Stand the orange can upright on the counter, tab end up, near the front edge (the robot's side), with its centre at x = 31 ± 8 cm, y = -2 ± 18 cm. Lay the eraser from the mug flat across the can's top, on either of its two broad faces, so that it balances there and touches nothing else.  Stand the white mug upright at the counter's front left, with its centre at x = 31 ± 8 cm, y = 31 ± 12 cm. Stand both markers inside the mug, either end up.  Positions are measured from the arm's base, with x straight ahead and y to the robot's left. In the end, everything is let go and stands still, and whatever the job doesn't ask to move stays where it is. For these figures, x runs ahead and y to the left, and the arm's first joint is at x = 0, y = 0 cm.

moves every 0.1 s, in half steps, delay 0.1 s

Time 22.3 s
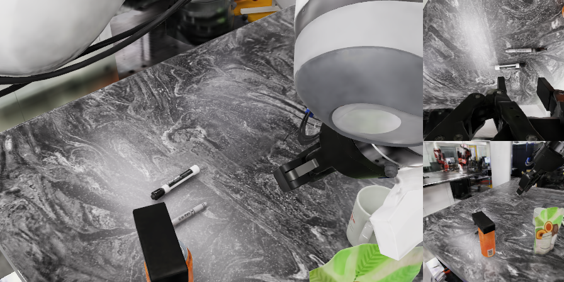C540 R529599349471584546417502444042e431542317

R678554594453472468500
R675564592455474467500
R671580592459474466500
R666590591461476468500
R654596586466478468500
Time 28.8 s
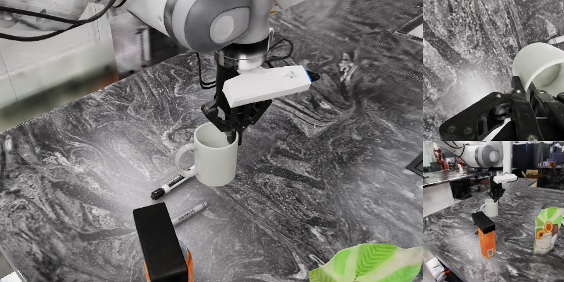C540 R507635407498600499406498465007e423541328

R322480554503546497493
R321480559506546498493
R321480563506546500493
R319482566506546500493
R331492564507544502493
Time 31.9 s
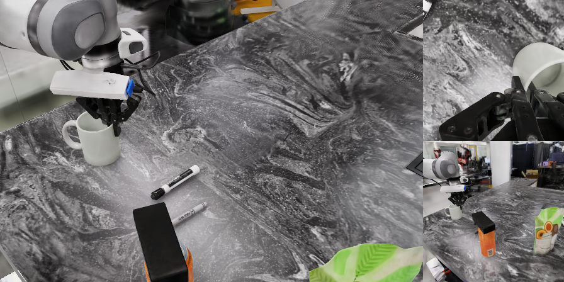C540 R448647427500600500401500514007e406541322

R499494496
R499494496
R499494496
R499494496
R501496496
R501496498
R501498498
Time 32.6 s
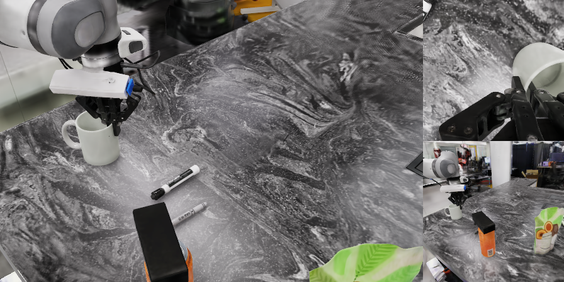C540 R448646427499600500401500514007e406541322

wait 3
R499500498500500500525
R500500500500500500525
R500502500500500500524
R499506498500500500515
R499486498498500501506
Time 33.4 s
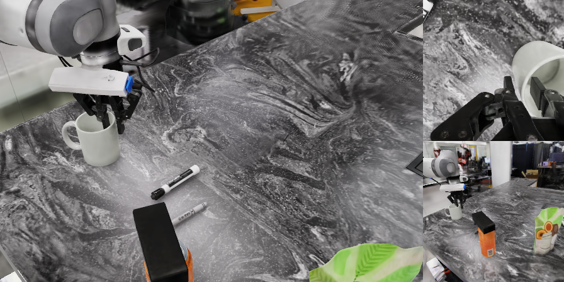C540 R448645427500600501401500514030e405541321

R499462498
R516424483502510499500
R532392468508522498500
R565396431515544495508
R592412400521564492508
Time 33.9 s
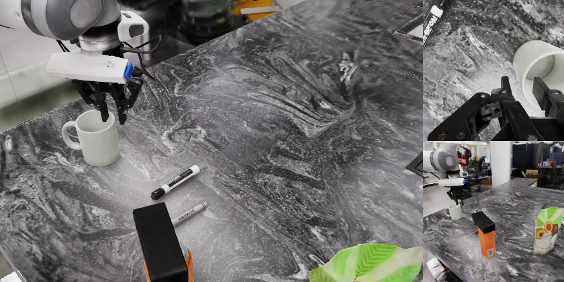C540 R452633424500600503402499521034e401541316

R606472379522578489510
R609528368521582486500
R595582383518576484505
R583612400516568485500
R557610433513548486500
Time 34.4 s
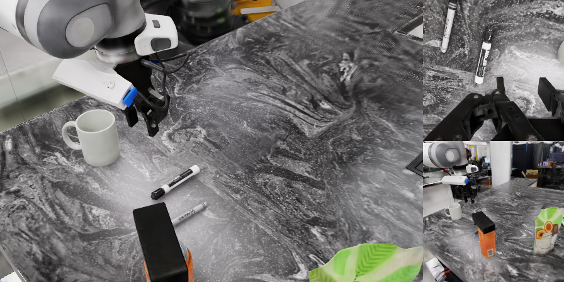C540 R469630406507599512418499557046e391544305

R540596457507534490500
R523562481506522492500
R515536494504514493500
R513518500504510493500
R511512503502508493500
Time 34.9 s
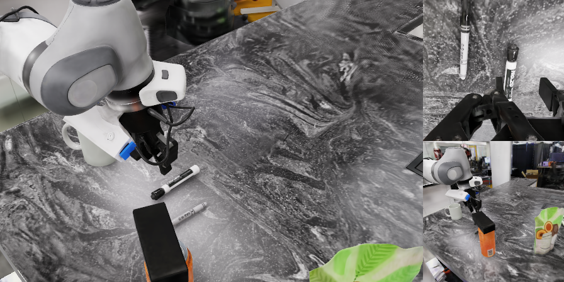C540 R474643398512598514427499569047e388545305

R511510503503508495500
R511510503503508495500
R509510502501506496500
R506510500
R504506499
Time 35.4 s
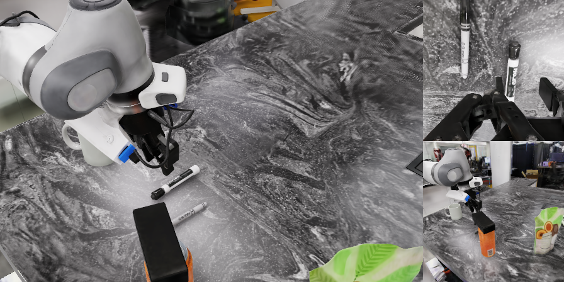C540 R475644399514598515429499571047e388545305

hold
hold
hold
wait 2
R502518506
R503536510
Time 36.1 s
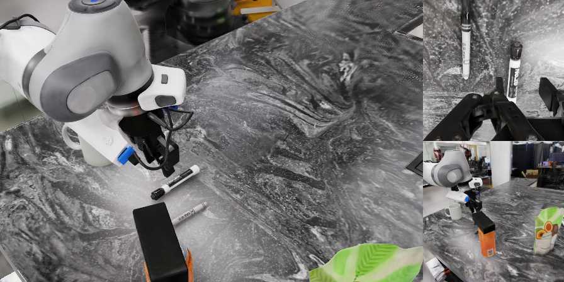C540 R476645398515598515430500571047e388545306

R505564511
R505584509
R504582507
R504572505
R503552503
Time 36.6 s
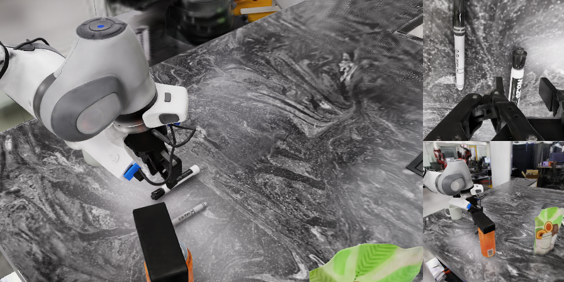C540 R476655400515598515430500571047e393543310

R501538504
R501526502
R500520500
R500516500
R500514500
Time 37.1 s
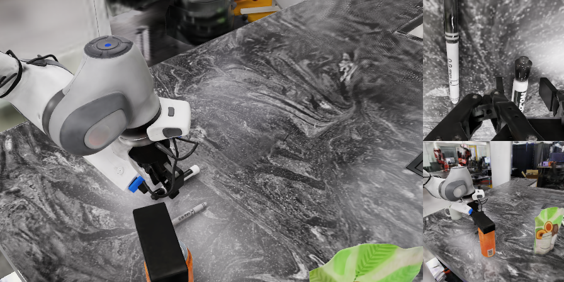C540 R477662400514598515430500571047e398542314

R500510500500500500460
R499508498500500500460
R499506498500500500460
R499504498499500498466
R499504498499500498475
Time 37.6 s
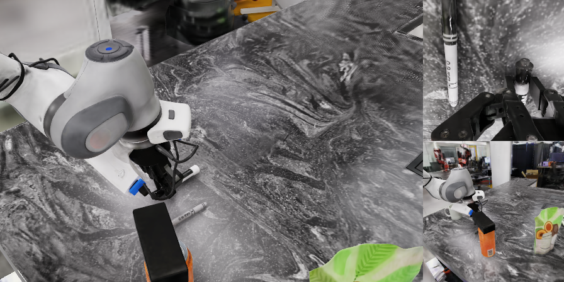C540 R477663400514598515430500571021e398541315

R498504499500500500483
R498480499500500500484
R499458496500502500484
R492416500495502504490
R482376503490504509490
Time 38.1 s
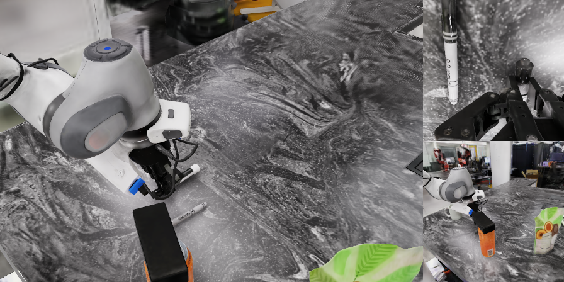C540 R477662401515598515430500571017e398542314

R469342513482506518490
R458324519474508526490
R449320523468508532490
R444324529463510538490
R437342539455510546490
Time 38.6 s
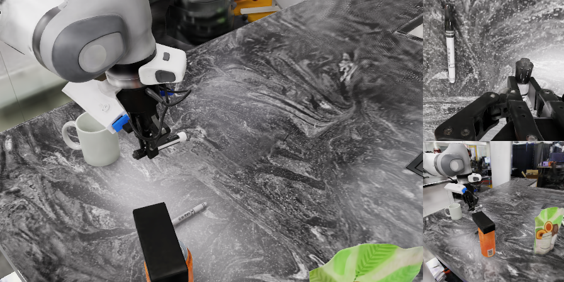C540 R469636404502600504433498574017e394543312

R431360547449512554490
R424390560442514565490
R418414570440516574490
R413444580439518583490
R408462583440518586490
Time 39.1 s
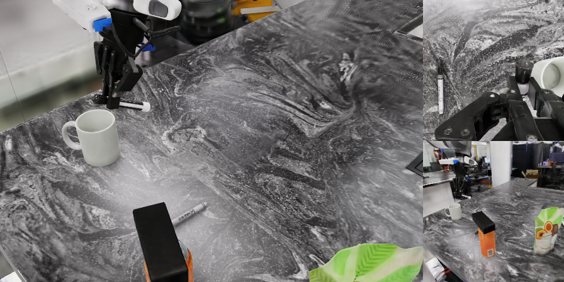C540 R452615411469592477440500580017e410541325

R411472580444516585490
R414474575446514580490
R436488558460510562490
R457500540471504544490
R478494519482500524490
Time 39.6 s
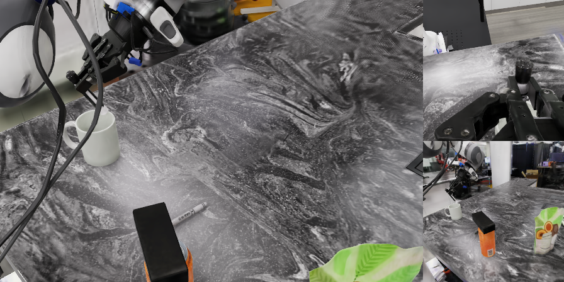C540 R435616424429559461451499587017e437550347

R489480505489498514490
R493468498493498506490
R494462495495498504490
R494464493495498504490
R494468493495496504490
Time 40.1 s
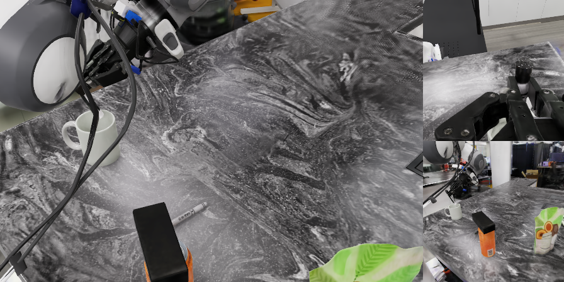C540 R434618426425552459451499587017e441553352

R496476495
R499486496
R501496498
hold
R504504499
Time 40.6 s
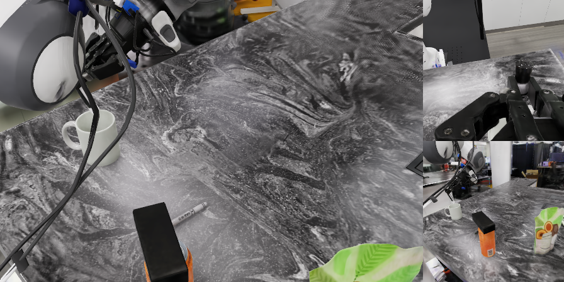C540 R433614425425550457450500587017e441553352

R502504501
hold
hold
hold
hold
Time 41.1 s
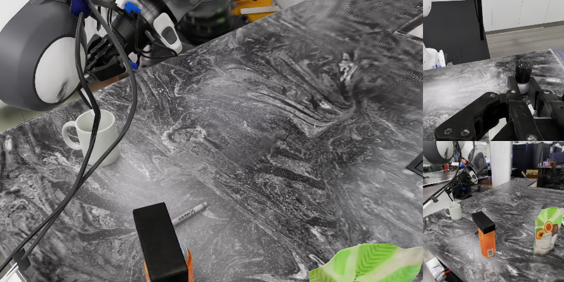C540 R433614425425550457450500587017e442554353

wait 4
R504522501
R509542504
R512586507
R515624508
R514636504
R510628497
R507600494503496497490
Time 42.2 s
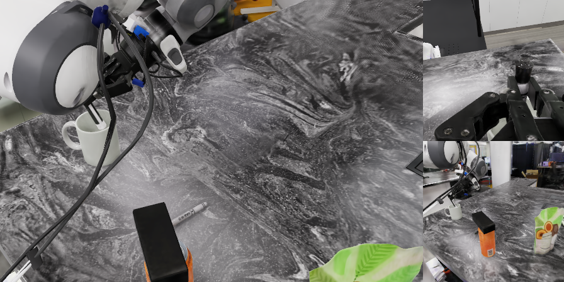C540 R435628427423547457452501588017e445557356

R504576493505496494490
R505550490506496492519
R505532490508496491519
R505522490508496491519
R505520490508496491511
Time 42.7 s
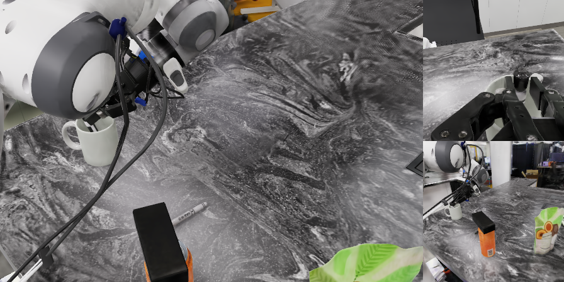C540 R435637428422545457452501588030e447560358

R518502497505496490500
R532484503505496490500
R564460504507496490500
R593440506509494487500
R626460474511492482500
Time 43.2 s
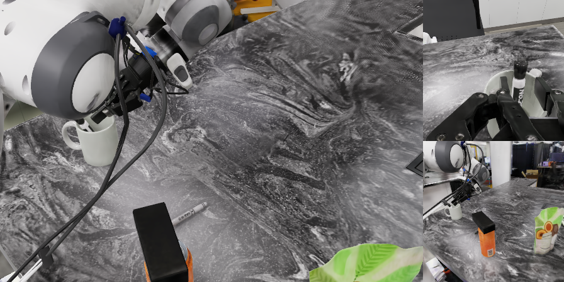C540 R439635429424549458452500587036e448560358

R646490445514488477500
R655520417514486477505
R653532403515486475505
R648538400517486474500
R643542399521486471500
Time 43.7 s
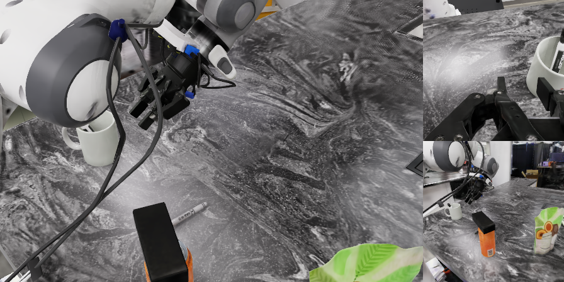C540 R465635419434562458447501585042e450559355

R639544397521484471500
R636544395523484470500
R625544399521484471500
R614544404519486473500
R574542420515488479500
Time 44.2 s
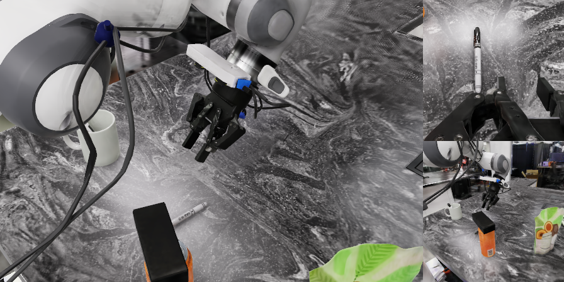C540 R493642403448577463442500581042e451556347

R537542435510490485500
R510532457505490490500
R498520471504492491500
R497512482502492493500
R500506485502494493500
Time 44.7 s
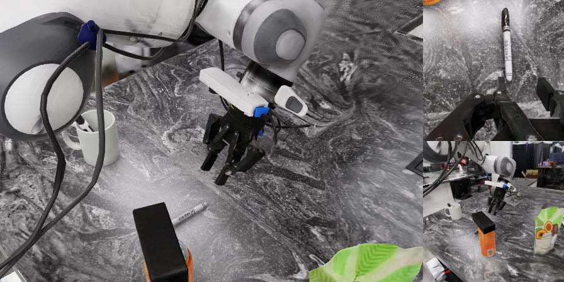C540 R500648395453581466440499580042e449553343

R502504485502494493500
R502504487500494494500
R500504487501494496500
R498502492
hold
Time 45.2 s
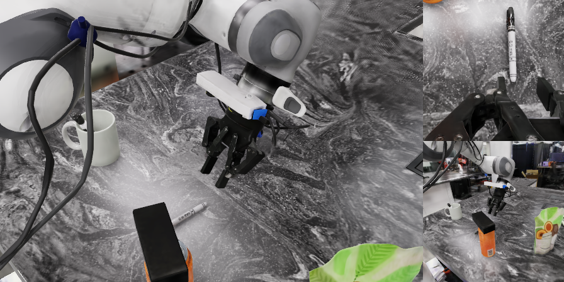C540 R500648393456583465438500578042e447552342

hold
hold
hold
hold
hold
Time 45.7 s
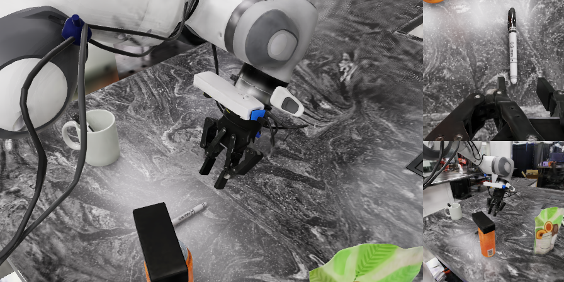C540 R500648393457583465437500578042e446551342

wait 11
R503498503
R503498503
hold
hold
hold
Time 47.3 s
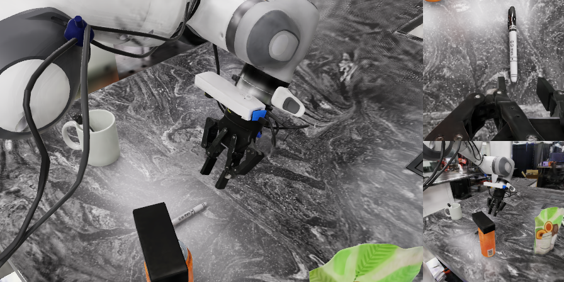C540 R500648393456583465437500578042e447552342

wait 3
R487514491
R478528483
R459546468
R443558456
R443558456
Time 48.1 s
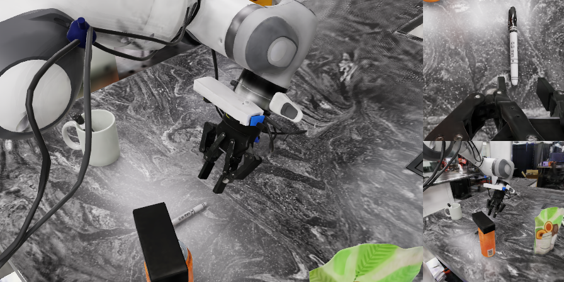C540 R498652392455582464437500578042e447552342

R449550461
R462536470
R470528477505502494500
R478520483505502496500
R483514486505502496500
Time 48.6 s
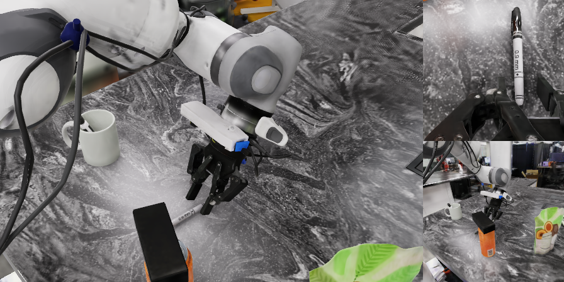C540 R493661388455581463437501578042e445550341

R486512489
R489510491
R489510491
R489510491
R489508491503502497460
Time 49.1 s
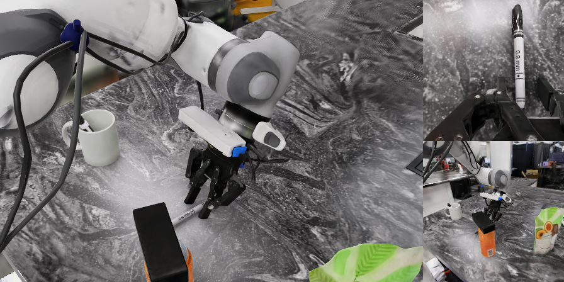C540 R492663387455582463437501578042e445550341

R489510491503502497460
R491510490503502497462
R490512488503502497471
R490512488503502497480
R490512488503502497489
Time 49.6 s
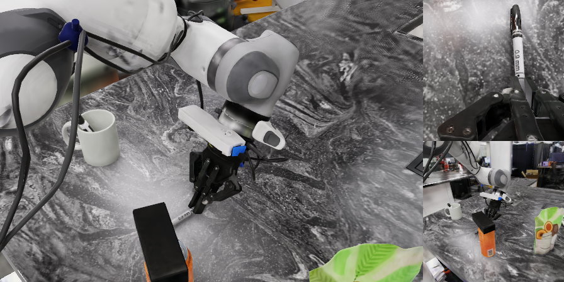C540 R492662387456582464437500578010e444550340

R490486488503502497491
R490460488502502499491
R487422498505496496491
R481384506508492493491
R461348522514478485491
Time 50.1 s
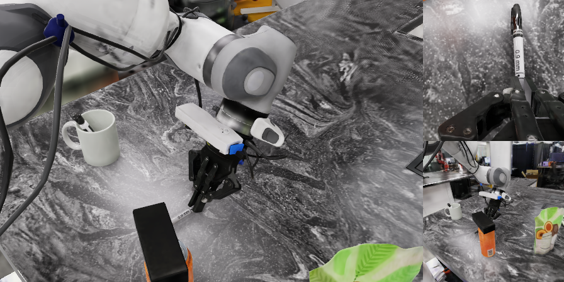C540 R492659387458584465437501577010e440548338

R440324538521466479491
R422314554530456475491
R410316556534452473491
R400330557540446474491
R395346556545442474491
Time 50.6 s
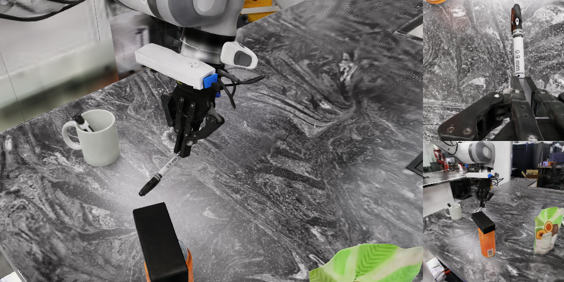C540 R485630397479594472421501561010e421542329

R395378562551438477491
R397406568558434477491
R398440572561434482491
R398464572563432486491
R398482572565432493491
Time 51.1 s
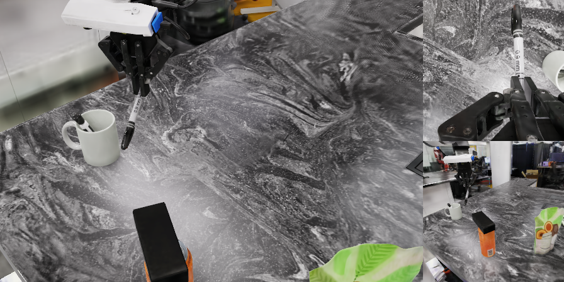C540 R467609412501600500403501526010e399542313

R400492571566432497491
R401496573568432503491
R399496574567432507491
R402496571564436512491
R406496569559438516491
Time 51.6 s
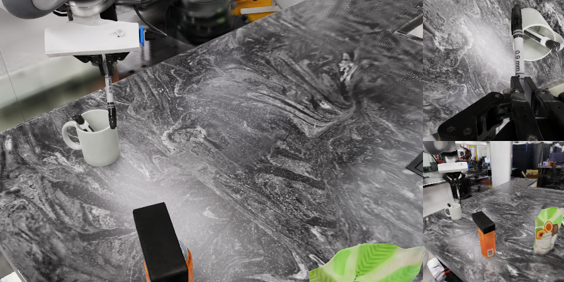C540 R449608426493592538401500484010e393545298

R428508554546452514491
R449518540533466511491
R470514525521480506491
R481506520512488505491
R488494516509492504491
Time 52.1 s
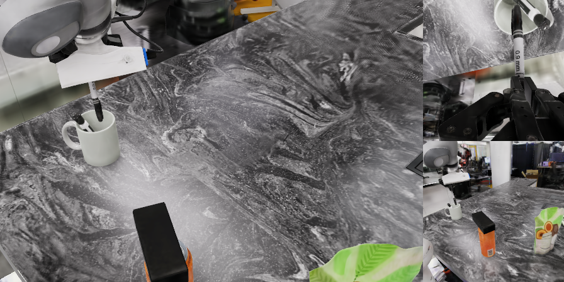C540 R439612433477581554408500461010e399545292

R490488515507494504491
R490486515507496504491
R490486515507496504491
R491488513505496503491
R495492510
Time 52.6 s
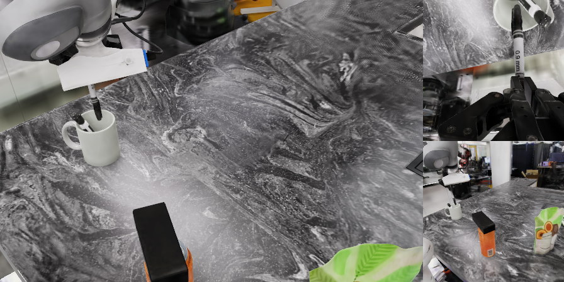C540 R438611434475579556409500459010e400545292

R498494507
R502496506
R502496506
R501496504
hold
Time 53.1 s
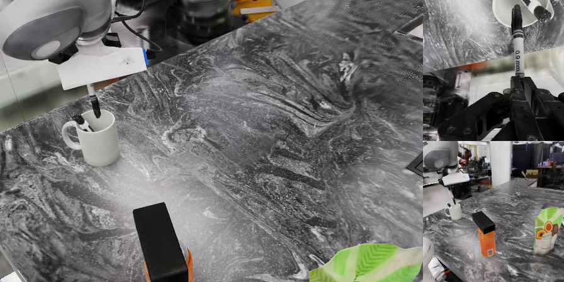C540 R437611435474579556409500458010e401545292

hold
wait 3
R508520498
R514540498
R520582498
R524616497
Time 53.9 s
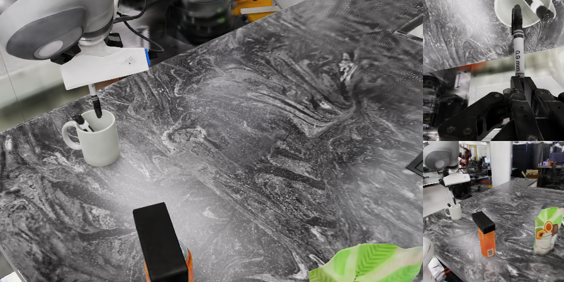C540 R438612436474579556409500458010e402544294

R517622495
R510614493
R505584494
R500560494
R500534494501500498523
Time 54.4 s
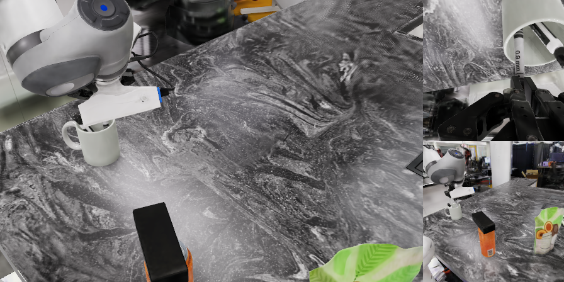C540 R441631436474579555409499458010e406542300

R500518494502500499523
R500510494502502499522
R500506492502502499513
R505482482501502498505
R509458472
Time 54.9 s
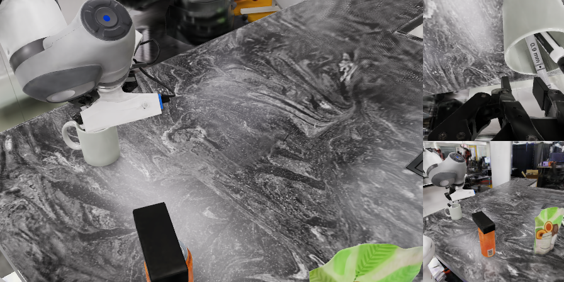C540 R441634436473579555409499458032e407542301

R515414458490500493500
R519376444476500488500
R517372443471502486540
R514386450471504486540
R508434462476506490540
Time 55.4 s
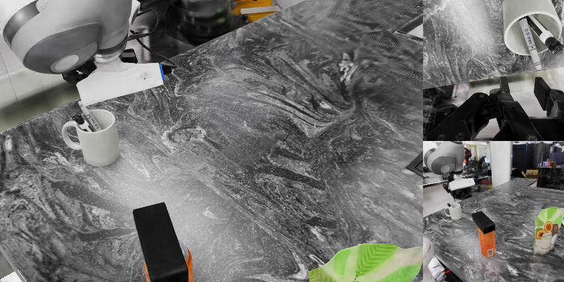C540 R444618432476583550410501456040e403544296

R507474473479506494540
R508500479484506496536
R509510481487506498528
R509510483487506498519
R508508483489506497511
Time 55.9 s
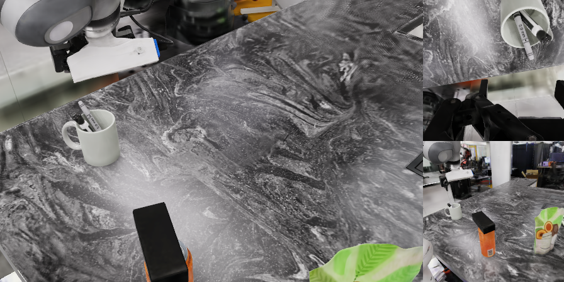C540 R444611429479586546410501456083e400545294

R507504488491504498500
R505500494495502497500
hold
hold
hold
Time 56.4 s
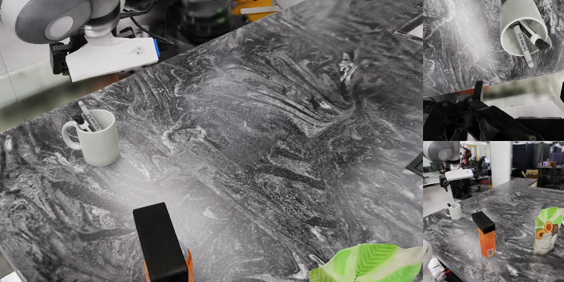C540 R445612428481588543409500458089e399545294

hold
hold
hold
hold
hold
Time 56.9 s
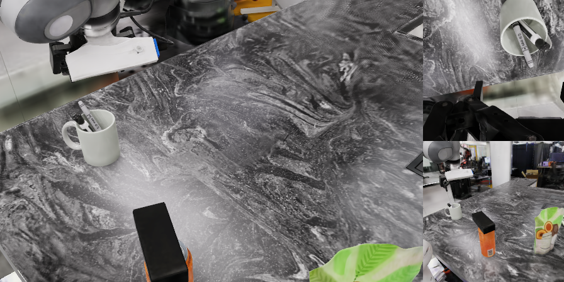C540 R445612428481588543409500458089e399545295

hold
hold
hold
hold
hold
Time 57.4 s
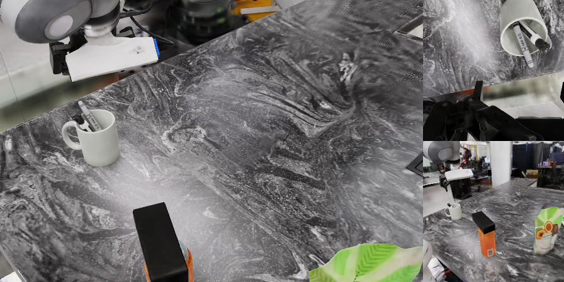C540 R445612428481588543409500458089e399545295

hold
hold
hold
hold
hold
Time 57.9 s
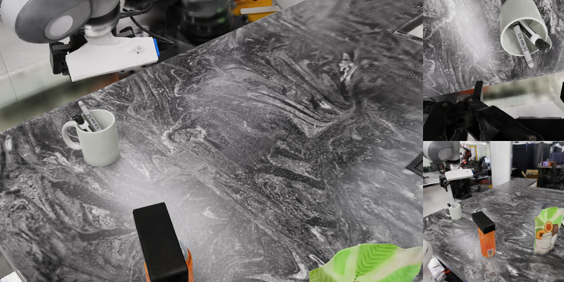C540 R445612428481588543409500458089e399545295

done
